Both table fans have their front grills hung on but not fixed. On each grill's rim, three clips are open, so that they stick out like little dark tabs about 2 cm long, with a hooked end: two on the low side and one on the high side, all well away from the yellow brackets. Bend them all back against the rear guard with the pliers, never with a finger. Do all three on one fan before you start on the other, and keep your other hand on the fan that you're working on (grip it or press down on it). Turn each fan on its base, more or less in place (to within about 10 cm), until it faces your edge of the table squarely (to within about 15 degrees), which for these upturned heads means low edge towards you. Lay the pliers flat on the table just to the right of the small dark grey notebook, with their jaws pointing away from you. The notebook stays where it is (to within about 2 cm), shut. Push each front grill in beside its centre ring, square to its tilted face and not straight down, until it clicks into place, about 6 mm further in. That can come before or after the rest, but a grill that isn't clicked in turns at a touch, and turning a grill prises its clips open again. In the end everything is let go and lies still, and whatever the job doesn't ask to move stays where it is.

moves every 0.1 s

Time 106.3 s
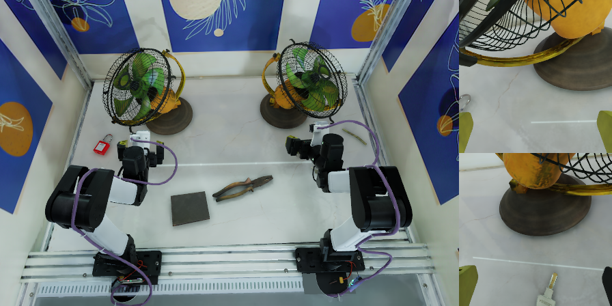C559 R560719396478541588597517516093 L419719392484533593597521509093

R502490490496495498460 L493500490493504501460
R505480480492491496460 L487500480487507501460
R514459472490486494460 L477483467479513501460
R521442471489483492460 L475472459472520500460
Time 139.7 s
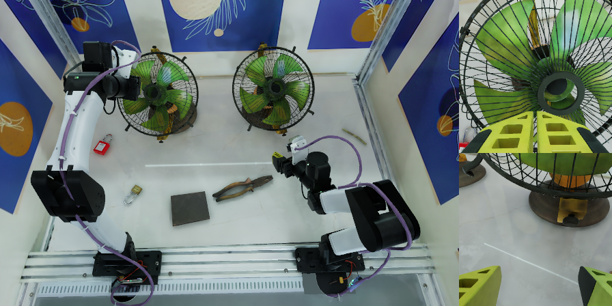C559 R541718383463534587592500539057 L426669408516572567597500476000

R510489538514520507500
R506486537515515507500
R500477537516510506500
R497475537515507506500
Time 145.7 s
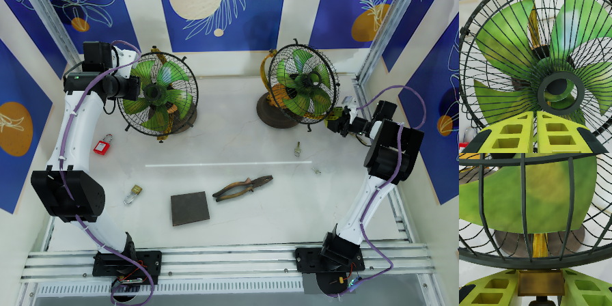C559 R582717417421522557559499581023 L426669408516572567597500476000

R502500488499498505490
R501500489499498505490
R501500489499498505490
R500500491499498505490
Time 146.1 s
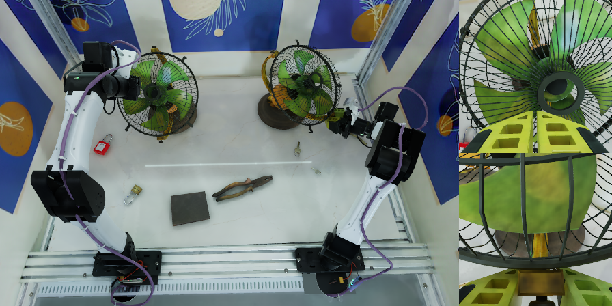C559 R583717416421521557558499581023 L426669408516572567597500476000

R498500493499498504490
R497500494499498504490
R497500495499498504490
R496500496499498504490
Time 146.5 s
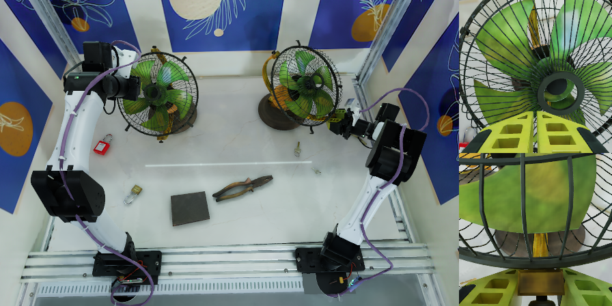C559 R584717415421521557558499581023 L426669408516572567597500476000

R496500497499499503490
R496499497499499503490
R495500498498499503490
R495499499
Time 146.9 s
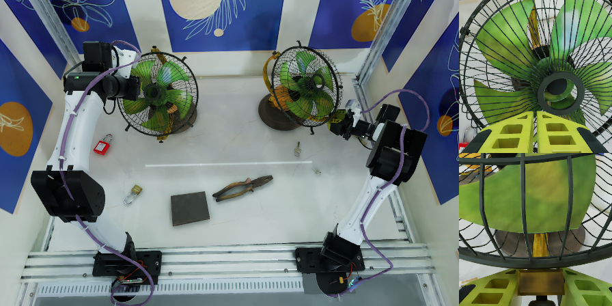C559 R584717415420520557558499581023 L426669408516572567597500476000

R496499499
R496499499
R496499499
R496500499
R496500499
R496500499
R497500499
hold
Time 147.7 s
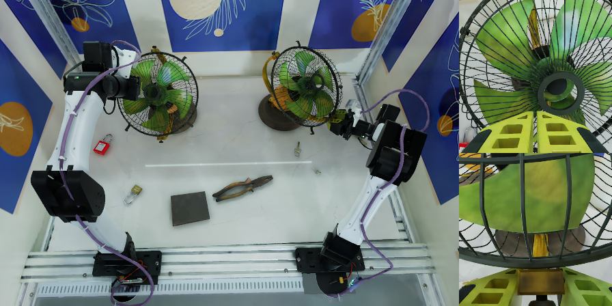C559 R584716414420519557558500581023 L426669408516572567597500476000

hold
R498503498499501501490
R497505496499502501490
R495507491499506500490
R492508487498509499490
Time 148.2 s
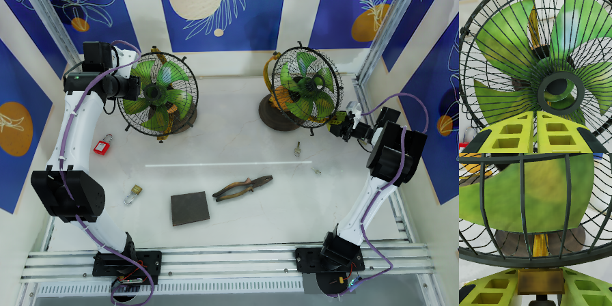C559 R583717412421517559560500580023 L426669408516572567597500476000

R490508483498513499490
R488510483497516499490
R500500500500500500490
R500500500
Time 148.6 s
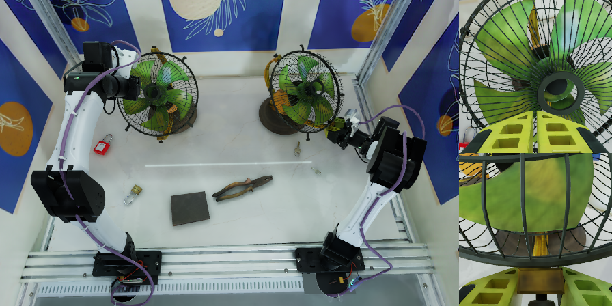C559 R581716407424515563564500577023 L426669408516572567597500476000

R503501510499497500490
R502503507
R502502507
R502502506
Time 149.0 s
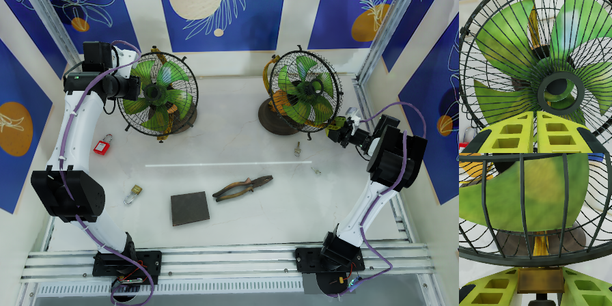C559 R582716408422515561562501578023 L426669408516572567597500476000

R502502506
R502502506
R502503506
R502502506
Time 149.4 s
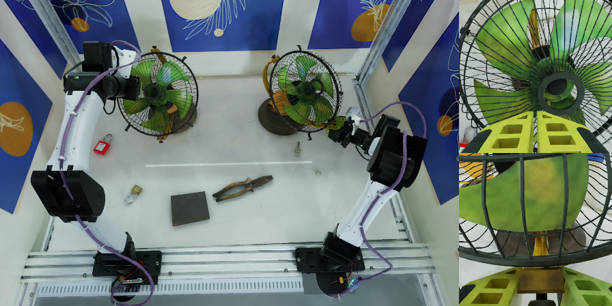C559 R582716408422514561562501579023 L426669408516572567597500476000

R502502506
R502502505
R502503505
R502502505
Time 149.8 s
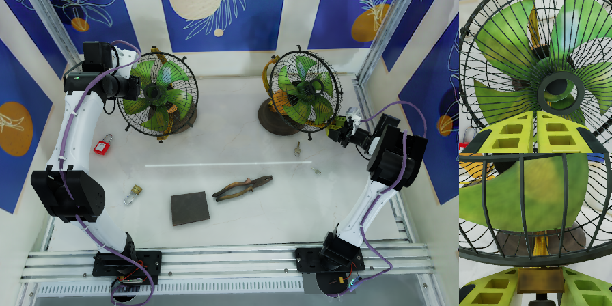C559 R582716408422514560561501579023 L426669408516572567597500476000

R501502505
R500502503500503498490
R499502502500504498490
R497503499499506499490
R494504496499508498490
R491505493499510497490
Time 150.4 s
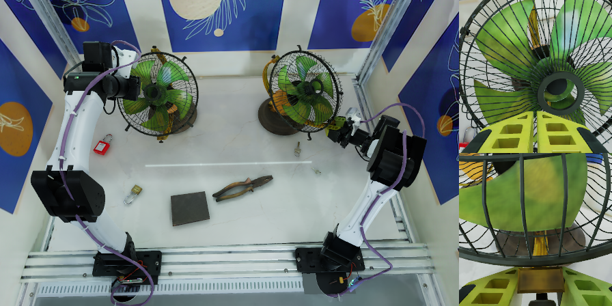C559 R581716408423513562563501578023 L426669408516572567597500476000

R489505490499512496490
R487507488498514496490
R486508486498515496490
R484509484498516497490
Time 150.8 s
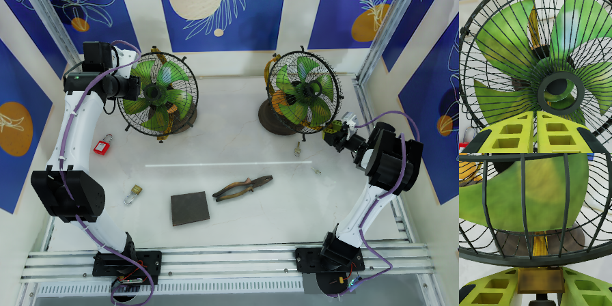C559 R579716404431515571572500570023 L426669408516572567597500476000

R483510481498517497490
R480510479498519497490
R478510478497521498490
R475509478498522498490
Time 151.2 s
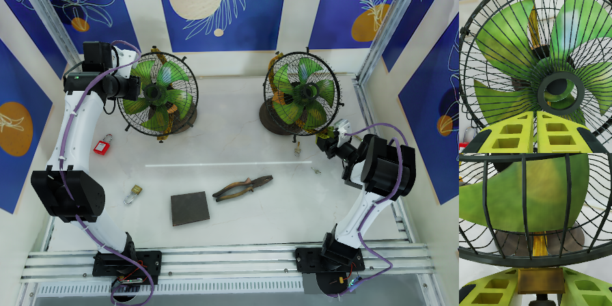C559 R573716399446515582583500555023 L426669408516572567597500476000

R472508479498523498490
R470509480498523499490
R470509481498523499490
R471508483497522499490
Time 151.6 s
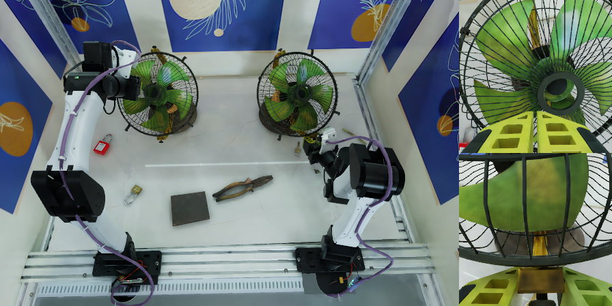C559 R564716395467514593594500534023 L426669408516572567597500476000

R473508484497522499490
R476509487496520499490
R480509489496519499490
R485509494496517499490
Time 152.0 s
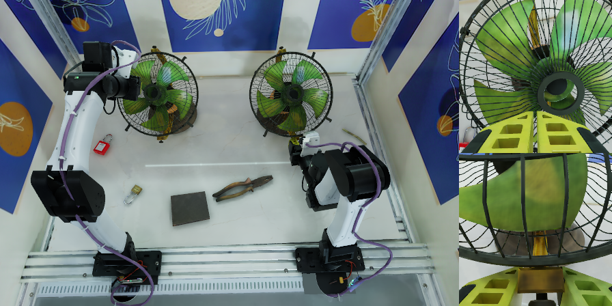C559 R554716394485513598599500515023 L426669408516572567597500476000

R489510498496516499490
R493509504496514499490
R495509510496512499490
R499510514496510499490
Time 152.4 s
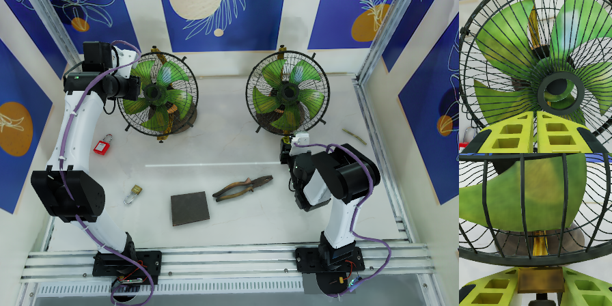C559 R548716395495513599600500505023 L426669408516572567597500476000

R502509517496509499490
R505510517495508499490
R507510516495507499490
R509510515495507499490
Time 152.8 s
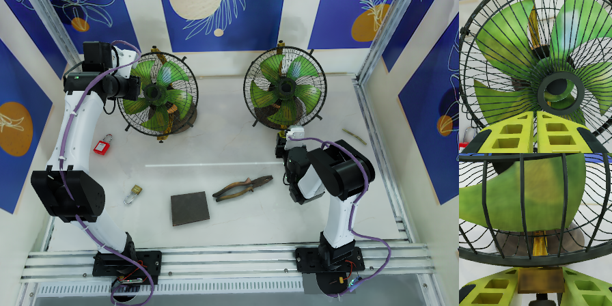C559 R546716401498513599600501502023 L426669408516572567597500476000

R510510513496506499490
R512510510496506499490
R512510508496505499490
R512510505495505499490
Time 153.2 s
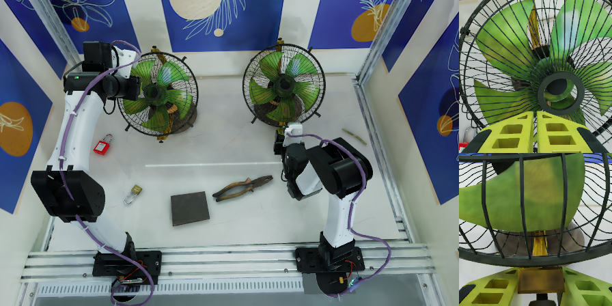C559 R546716403499513599600501501023 L426669408516572567597500476000

R512510503495504499490
R512510502496504499490
R512510502496504499490
R512510502496504499490
R512509502496504499490
R512510502496504499490
R512510501496504499490
R512510502496504499490
R512510502496504499490
R512510502496504499490
R512510502496504499490
R512510502496504498490
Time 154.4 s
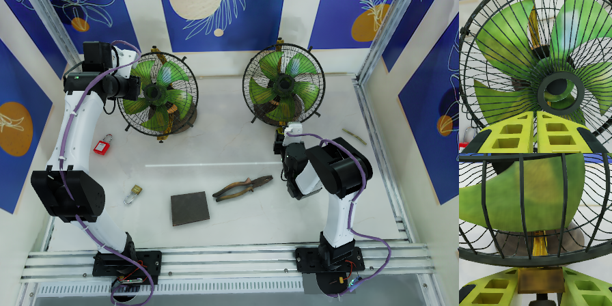C559 R545716404499513599600501501023 L426669408516572567597500476000

R512510502496504499533
R512510502496504499533
R512505501497505499522
R510484504505504501500
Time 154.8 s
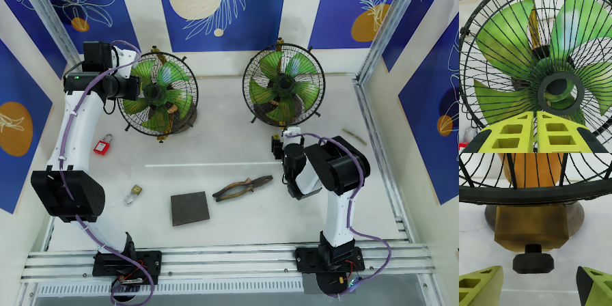C559 R547726402501526597600497500054 L426669408516572567597500476000

R506474505509503502500
R504473505510502503500
R500467492506501503500
R498463479501499502500
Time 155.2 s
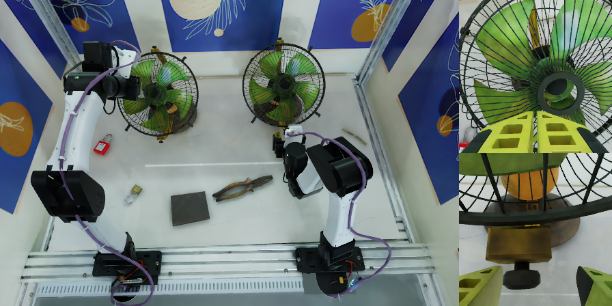C559 R548720402501522597600499499054 L426669408516572567597500476000

R498467462493497499500
R497486450483495495500
R492517448474491483500
R490540450468489473500
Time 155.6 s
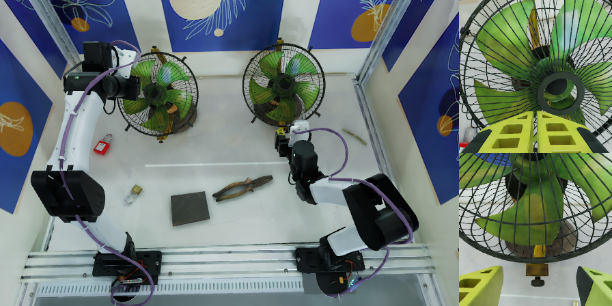C559 R545704391495524597600498506054 L426669408516572567597500476000

R487558452463484464500
R486558454463481459500
R483540461468477459517
R478525466471474461517
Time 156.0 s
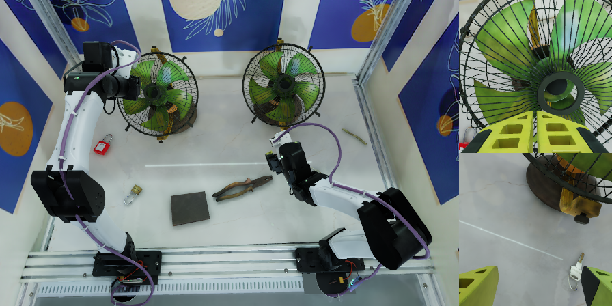C559 R538715381491555583591471529066 L426669408516572567597500476000

R476520469472472462510
R476520469472471463500
R475525468470469462500
R476529467469468462500
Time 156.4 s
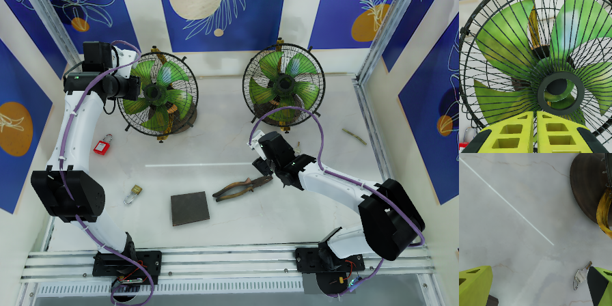C559 R527715377490573567568456558071 L426669408516572567597500476000

R476527466468467462500
R477525465469467463500
R478524462469467463500
R480525459469467463500
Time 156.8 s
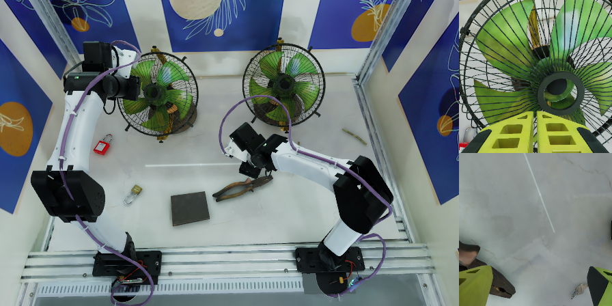C559 R513717373497588546532457584071 L426669408516572567597500476000

R483524456469467463500
R487523454469467462500
R493520455471469464500
R499518457472472466500
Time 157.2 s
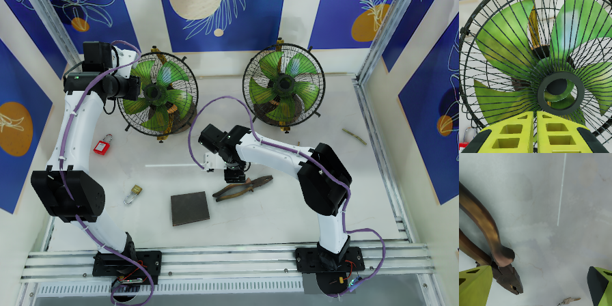C559 R501720366510595529495471596071 L426669408516572567597500476000

R507515461476477470500
R511513465479481474500
R514511469482485477500
R514510473484488480500
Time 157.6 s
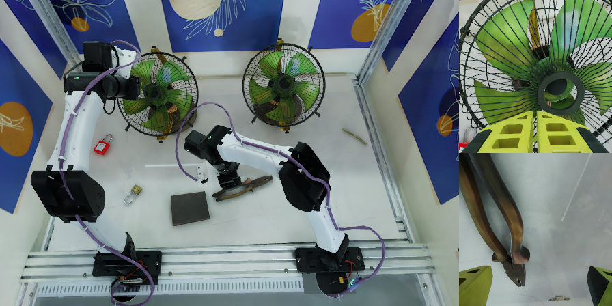C559 R498722361521596521476485596071 L426669408516572567597500476000

R514510476486490482500
R515510478487492484500
R515510480488493486500
R515510481489495487500
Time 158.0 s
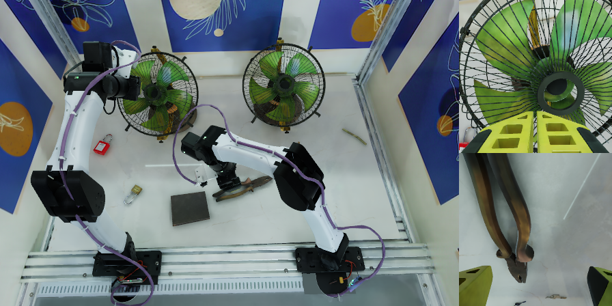C559 R497722360525595518471490595071 L426669408516572567597500476000

R515510482490496488500
R514510483491496488500
R514510483491496489500
R513508485492497490500
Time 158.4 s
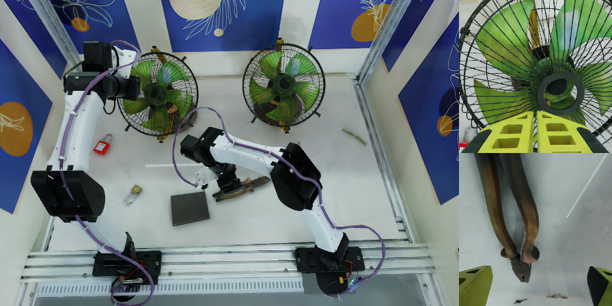C559 R498724358529594515468495595071 L426669408516572567597500476000

R512503488494498492500
R510500493496499495500
R506498496498500497500
R503499498
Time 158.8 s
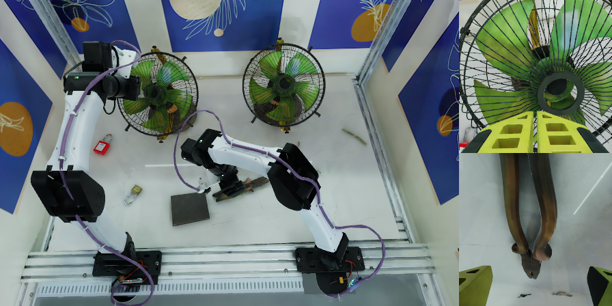C559 R501724356534593512467500594071 L426669408516572567597500476000

hold
hold
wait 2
R498513497500500503500 L496508504
R497525494500499505500 L492515509
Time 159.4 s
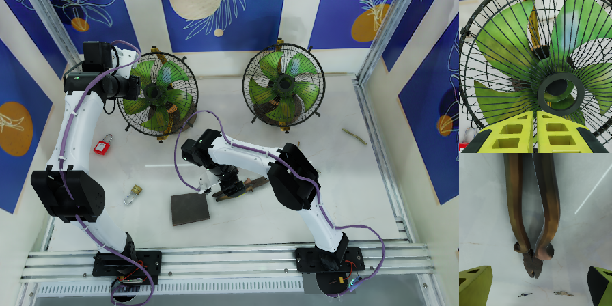C559 R502726355535593511467502594071 L426669409516572567597500476000

R496532494500499504500 L492521512499501501500
R493529496502499505500 L493526513
R488523502504500506500 L494528515
R491524502503500503500 L496533516497501500500
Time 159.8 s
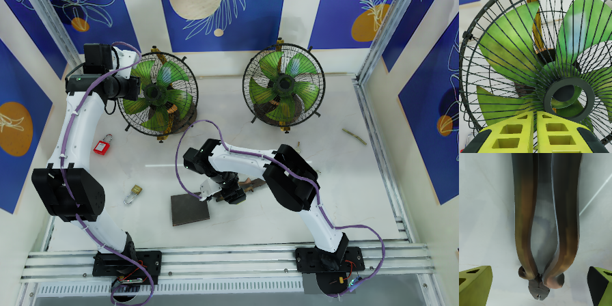C559 R501733353534594511465502594071 L425671411516571569597501476000

R493521503503500502500 L498534513496501499500
R496520502 L498532509497501499500
R498515501 L498528506497501499500
R498511501 L498525504
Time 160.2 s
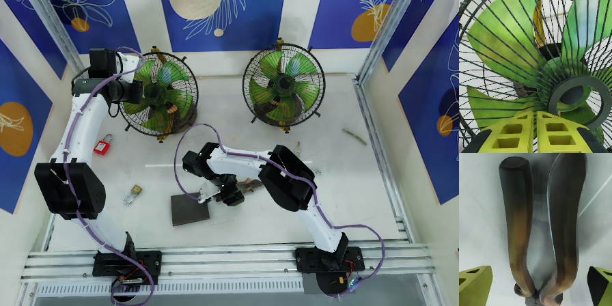C559 R500737353533594511465501594071 L425677413516572568597501476000

R498509501 L498518504
R499508501 L498515503
R500508501 L498513503
R500508501 L498513502
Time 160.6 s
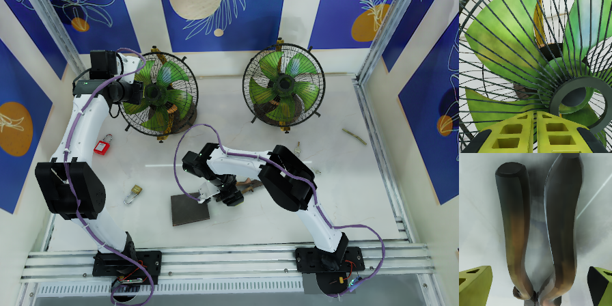C559 R500738353532594512465501594071 L425678413516571568597501476000

R500507501 L498514501
R500504501 L498514501497501499500
L499513501
L499511501
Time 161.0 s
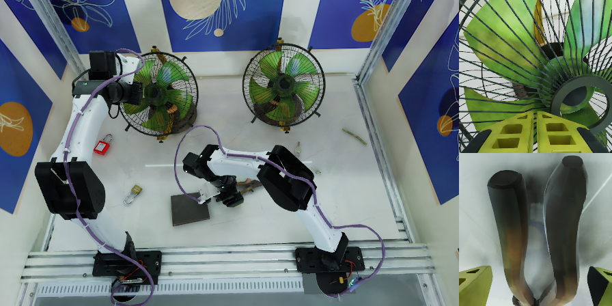C559 R500739353532594512465500594071 L424679413517571568597500476000

L499511501
L499511501
L499511501
L499510501
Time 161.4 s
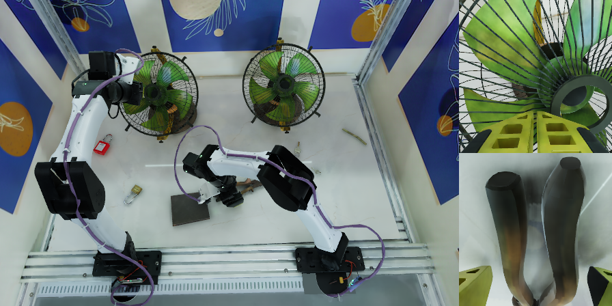C559 R500739353532594512466500594071 L424679413518571568597500475000

L499510501
L499510501
L499510501
L499510501
L499510501
L499510501
R501499500500500499460 L499510501
R500499500500500499460 L499510501
R501499500500500499460 L499510501
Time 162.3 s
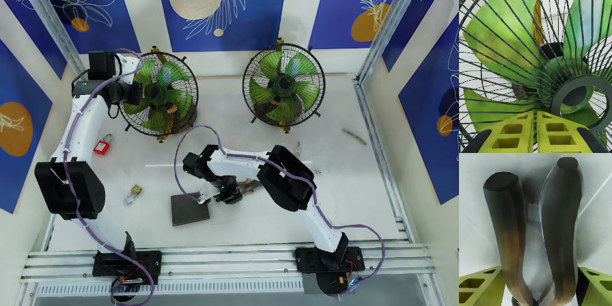C559 R500739353532594512466499594050 L424679413518571568597500475000

R501499500500500499460 L499510501
R501499500500500499460 L499510501
R501499500500500499460 L499510501
R503487499498500501490 L499510501
R505476498496499503490 L499510501
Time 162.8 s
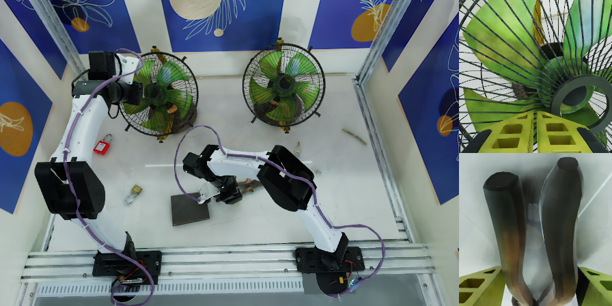C559 R500739353532594512466500594050 L424679413518571568597500475000

R505468498496499505490 L499510501
R505461499496500507490 L499510501
R503457502498500509490 L499510501
R502456504499500509490 L499510501
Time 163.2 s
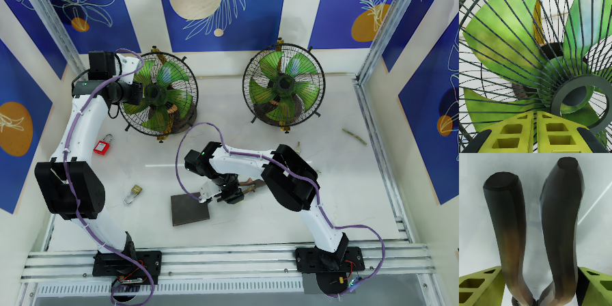C559 R501736352530595508466502594050 L424679413518571568597500475000

R501460504500500508490 L499510501
R500465504500499507490 L499510501
R498470503500499507490 L499510501
R498472503501499507490 L499510501
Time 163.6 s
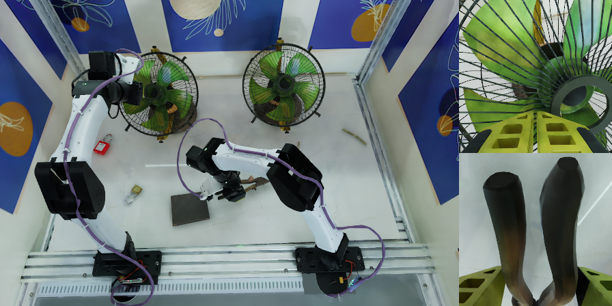C559 R501733352529595508466503594050 L424679413518571568597500475000

R497472504501500507490 L499510501
R497472504501500507490 L499510501
R497473504501500507490 L499510501
R497473504501500507490 L499510501
R498475504502500506490 L499510501
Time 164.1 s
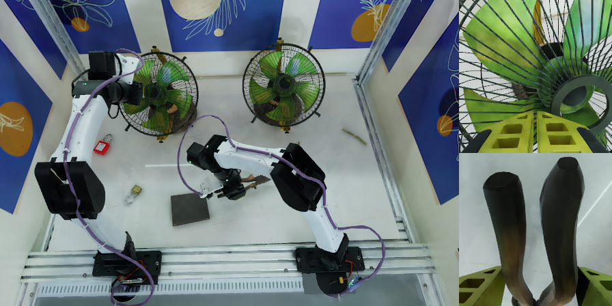C559 R501729353526596508466502594050 L424679413518571568597500475000

R498482502501499504490 L499510501
R499493500 L499510501
L499510501
R500504500 L499510501
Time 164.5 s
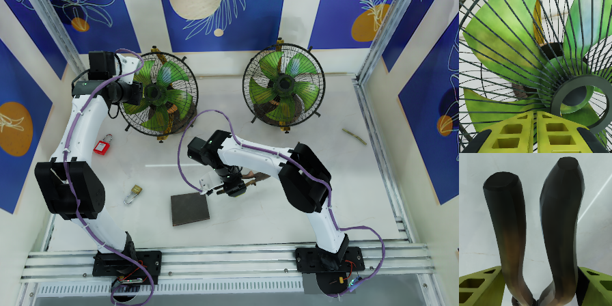C559 R501725353523597509465500594050 L424679413518571568597500475000

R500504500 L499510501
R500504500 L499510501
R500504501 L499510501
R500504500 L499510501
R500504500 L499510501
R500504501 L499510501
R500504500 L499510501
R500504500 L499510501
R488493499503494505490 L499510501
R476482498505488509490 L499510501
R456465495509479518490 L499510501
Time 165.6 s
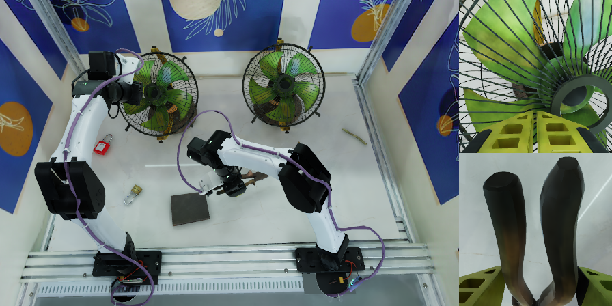C559 R499725353521597510461500592050 L424679413518571568597500475000

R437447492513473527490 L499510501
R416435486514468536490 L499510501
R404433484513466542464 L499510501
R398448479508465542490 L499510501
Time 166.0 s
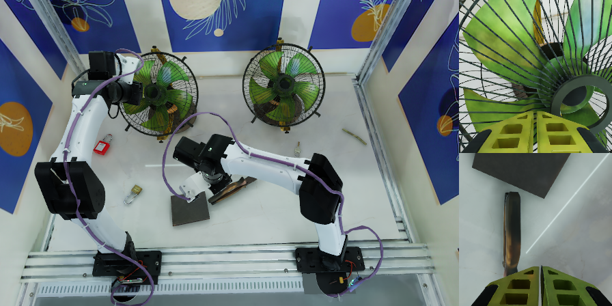C559 R480708348489597523438475575000 L424679413518571568597500475000

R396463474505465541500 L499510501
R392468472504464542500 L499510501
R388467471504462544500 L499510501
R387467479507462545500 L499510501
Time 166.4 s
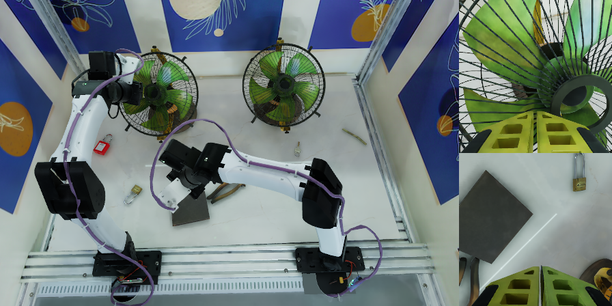C559 R455701340452586516429451551000 L424679413518571568597500475000

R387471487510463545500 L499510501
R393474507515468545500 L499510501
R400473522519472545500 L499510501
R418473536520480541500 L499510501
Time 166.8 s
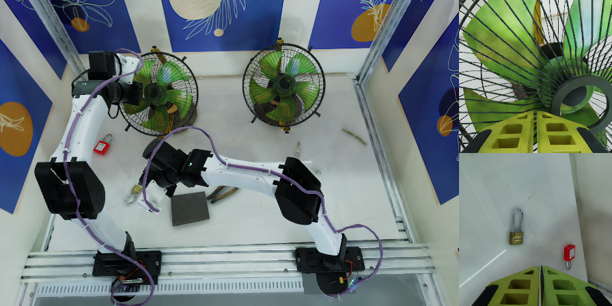C559 R429701342425566506438426526000 L424679413518571568597500475000

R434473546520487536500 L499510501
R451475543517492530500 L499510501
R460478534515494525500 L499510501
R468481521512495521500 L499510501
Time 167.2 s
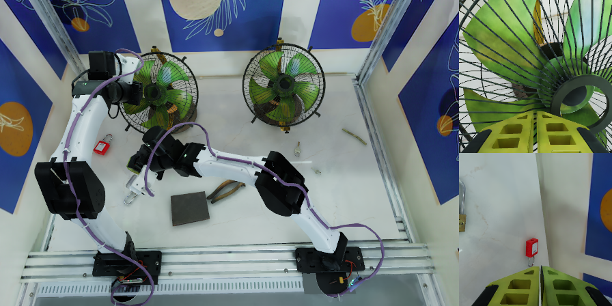C559 R418700357414550510452413513000 L424679413518571568597500475000

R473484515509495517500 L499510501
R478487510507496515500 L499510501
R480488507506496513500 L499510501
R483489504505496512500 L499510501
